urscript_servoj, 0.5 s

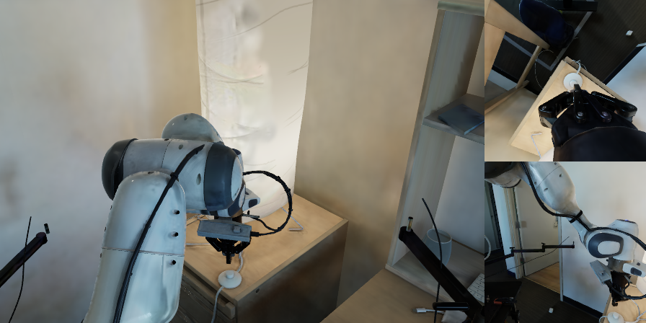R joints 3 41 -2 -99 1 140 -1, 665 16 98, -1 -1 -100, -1 100 -1, 0. Camera -319 -217 986, 85 17 -49, 20 -98 0
servoj([0.0594, 0.7210, -0.0386, -1.7278, 0.0182, 2.4474, -0.0149])
rq_move(255)

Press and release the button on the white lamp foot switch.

servoj([0.0572, 0.7458, -0.0328, -1.6974, 0.0310, 2.4559, -0.0065])
